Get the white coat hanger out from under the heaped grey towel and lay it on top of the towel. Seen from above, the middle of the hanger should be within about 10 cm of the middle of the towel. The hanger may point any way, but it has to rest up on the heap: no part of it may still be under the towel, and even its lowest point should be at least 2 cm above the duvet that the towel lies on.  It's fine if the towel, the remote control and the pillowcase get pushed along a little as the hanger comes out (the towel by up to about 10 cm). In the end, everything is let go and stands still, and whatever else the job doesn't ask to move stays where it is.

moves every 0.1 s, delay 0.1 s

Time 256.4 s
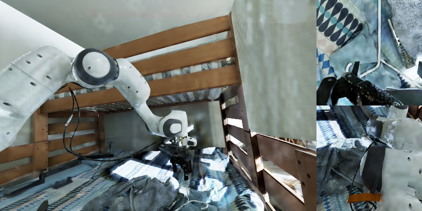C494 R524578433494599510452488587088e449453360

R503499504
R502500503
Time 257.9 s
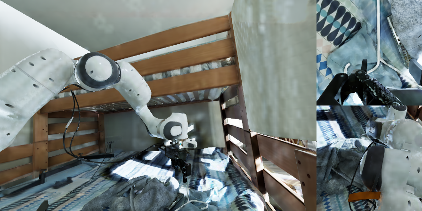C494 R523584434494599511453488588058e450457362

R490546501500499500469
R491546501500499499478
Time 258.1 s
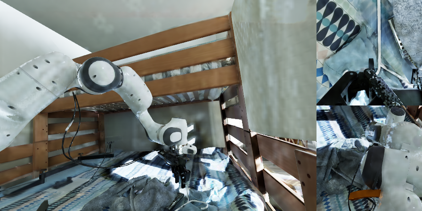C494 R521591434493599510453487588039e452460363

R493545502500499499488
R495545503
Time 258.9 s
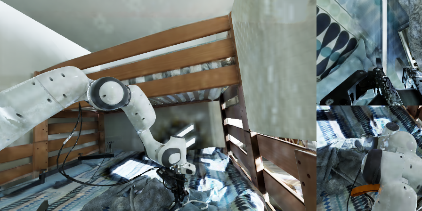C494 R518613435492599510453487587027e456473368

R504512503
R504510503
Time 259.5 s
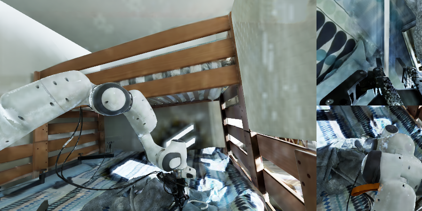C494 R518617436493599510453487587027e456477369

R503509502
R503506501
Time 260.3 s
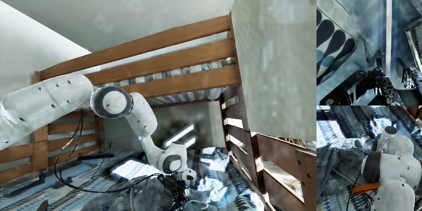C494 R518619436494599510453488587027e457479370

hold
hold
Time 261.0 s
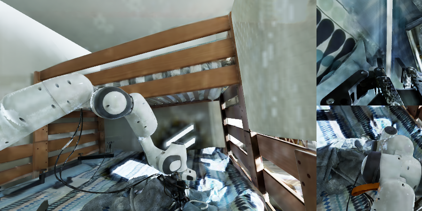C494 R519620437494599510453488587015e457479370

R499500499500500500486
R499490499500500500493
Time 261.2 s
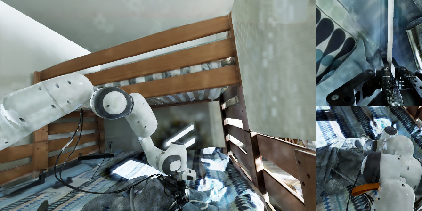C494 R519620437494599511453488587007e457479370

R499481498500500500493
R501469497500500500493
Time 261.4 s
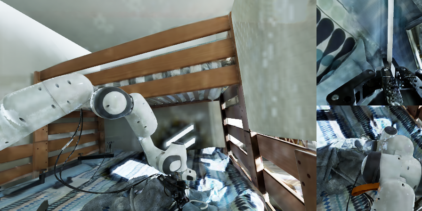C494 R519619437495599511453488587007e457479370

R501459496
R509461486
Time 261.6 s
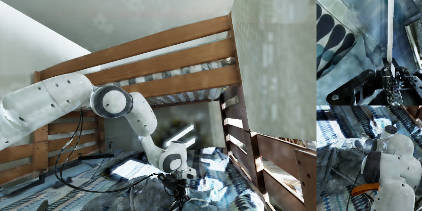C494 R521616438496599512452488587007e456477369

R516467476
R523476467499500503493
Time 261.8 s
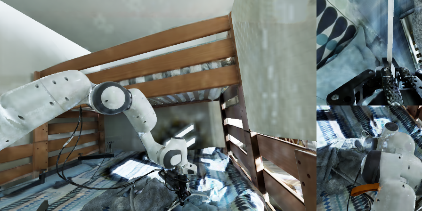C494 R524611437497599511453489588007e456474368

R529483463499499503493
R523488471500498503493
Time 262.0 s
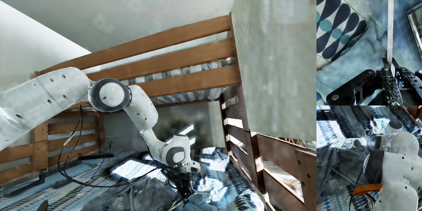C494 R528609431497599511454489588007e457473365

R522477477500497503493
R520466482500497503493
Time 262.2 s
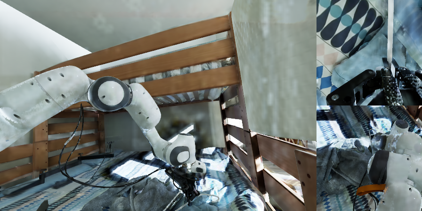C494 R533608426497599511455489589007e458473363

R512449490500497503493
R504436494501497503493
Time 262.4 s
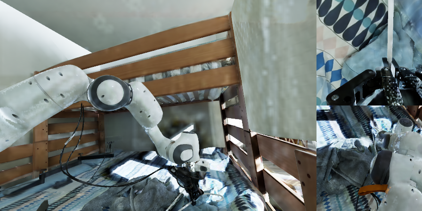C494 R537604424497599510455490589007e458472361

R496438497501497504493
R491445498501497504493
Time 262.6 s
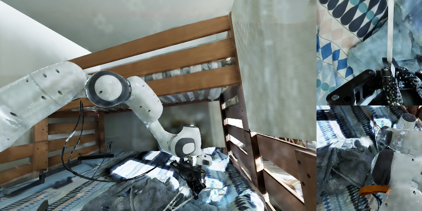C494 R539595425498599510455490589007e457468360

R487464496500497504493
R485481495501497504493
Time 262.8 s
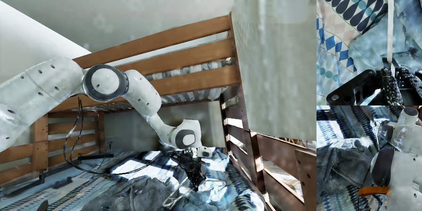C494 R540588425498599510454490588007e456465359

R485491495501497504493
R486496496501498504493
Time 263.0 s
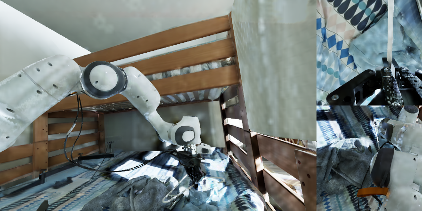C494 R539587425498599510454490588007e456464359

R488495496501498504493
R489493497501498504493
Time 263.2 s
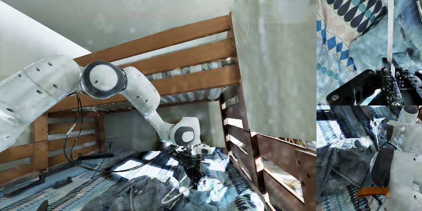C494 R538588424497599510454490588007e456463359

R491492497501498503493
R493493498501498502493
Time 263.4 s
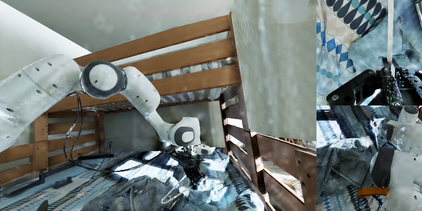C494 R537587424495599510453489588007e456463359

R495495499
R497498499
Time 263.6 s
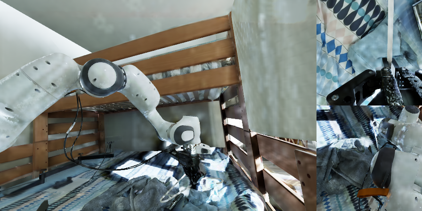C494 R536586424494599511452488587007e455462358

hold
hold
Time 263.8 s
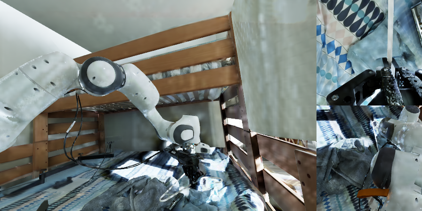C494 R536585424494599511452488587007e455461358

R501502501
R502501501
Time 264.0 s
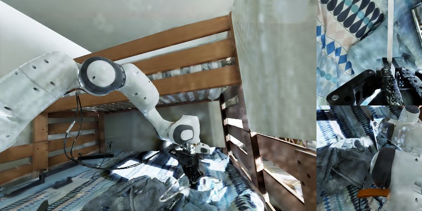C494 R536586424494599511452488587007e455461358

R502501501
R502501501
R502501501
R502501501
R502501501
R502501501
R502501501
R502501501
R502501501
R502501501
R502501501
R494499505501501500493
R486497509
R473494515501503499493
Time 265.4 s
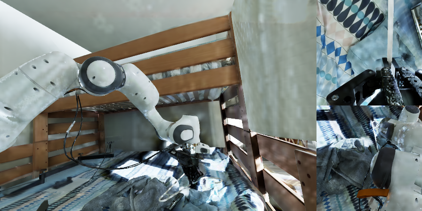C494 R535585424494599511452487587007e455461358

R462492519501504499493
R458490517501504498493
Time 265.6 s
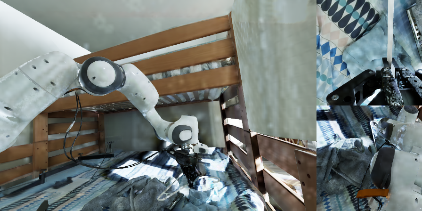C494 R532586428494599512453486587007e454460359

R453487516500505498493
R451486514500505498493
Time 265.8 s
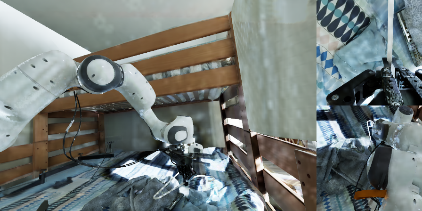C494 R526585432495599513453486587007e452457360

R448487513500506498493
R460489507500505499493
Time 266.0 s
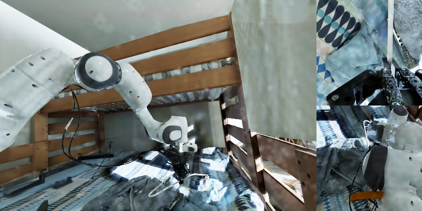C494 R520584435496599514454485588007e449454361

R459491506500505499493
R459492508501505498493
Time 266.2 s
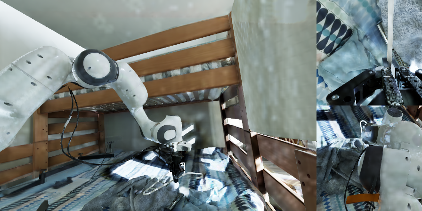C494 R515583437496599514455485588007e447452361

R454493511501505498493
R462493508500505498493
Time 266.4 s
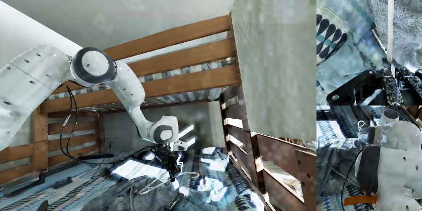C494 R510583439497599515457485589007e445450362

R460493509500505499493
R458493510500505498493
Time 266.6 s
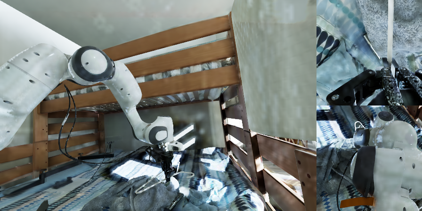C494 R505583442497599516458485589007e443448363

R454494512501506498493
R463494507501505498493
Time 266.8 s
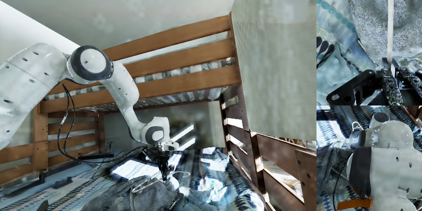C494 R499583445498599516459484590007e441447364

R462495508501505498493
R461495508501505498493
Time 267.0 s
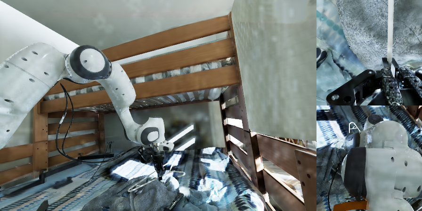C494 R494583447499598517460484590007e439446365

R456495511501506498493
R464495507500505498493
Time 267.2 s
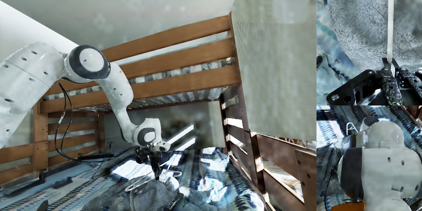C494 R489583450499598518461483591007e437445366

R463495508500505498493
R463496508500505498493
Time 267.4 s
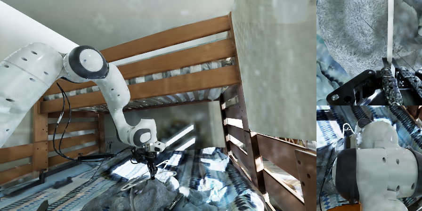C494 R483583453499598519462482591007e435444368

R459497510500505497493
R468497505500504497493
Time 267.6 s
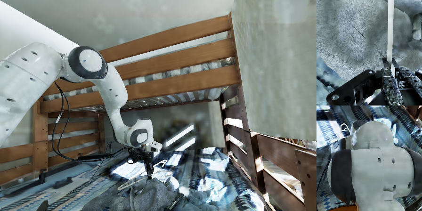C494 R478583455500598519464482592007e433443370

R467499506500504497493
R466501507500505497493
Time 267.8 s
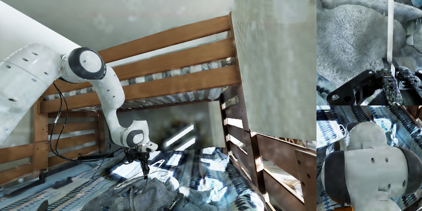C494 R473584458500598520465482592007e431443371

R465502508500505497493
R461506510500504497493
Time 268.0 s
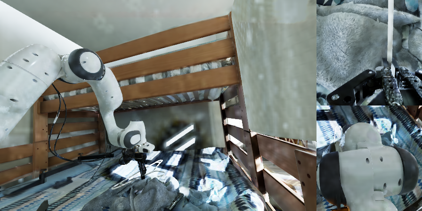C494 R468585460501598520467481592007e428443373

R459510511500504497493
R463512510500503497493
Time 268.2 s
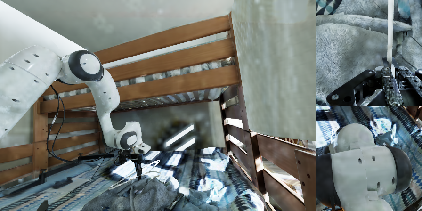C494 R462586463502598521468481593007e426443376

R468516509500503497493
R474518507501503497493
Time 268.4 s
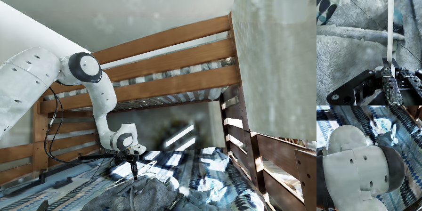C494 R456588465502598521468481593007e423444378

R483517504501503497493
R489518501500502497493
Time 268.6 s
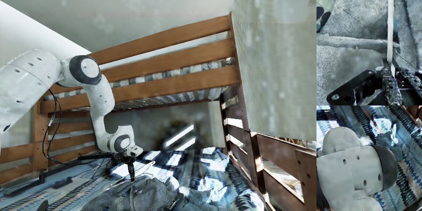C494 R452590466503598521469481593007e422445381

R494518500
R497517499
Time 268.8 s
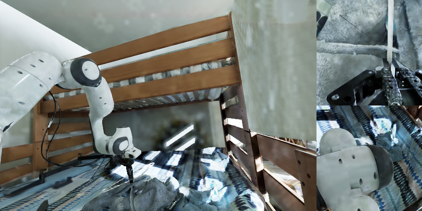C494 R451593466503598521470481593007e421446382

R498514500
R500512501
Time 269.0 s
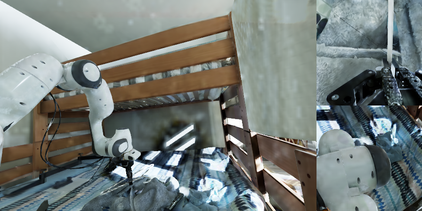C494 R450595466504598521470481593007e421447383

R501511502
R501511503
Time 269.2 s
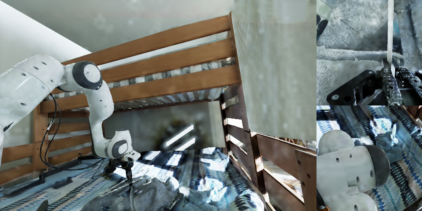C494 R450596466504598521470481593007e421448384

R501512502
R501512502
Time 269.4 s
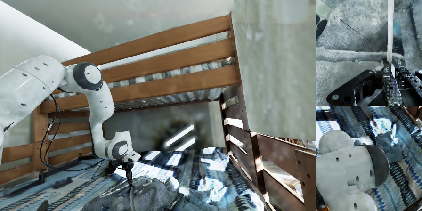C494 R450598466504598521470481593007e422449385

R501509502
R501506502
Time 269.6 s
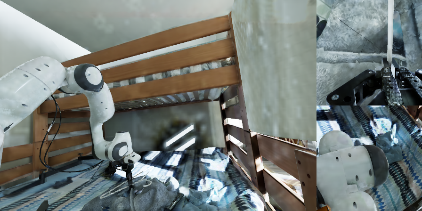C494 R450599466504598521470481593007e422450385

R500504502
R500503502
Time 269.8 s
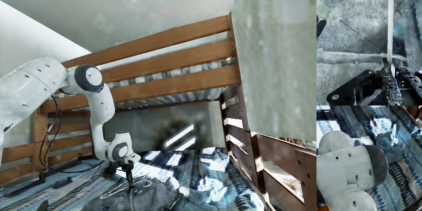C494 R450599466504598521470481593007e422450386

R500503501
R499502501
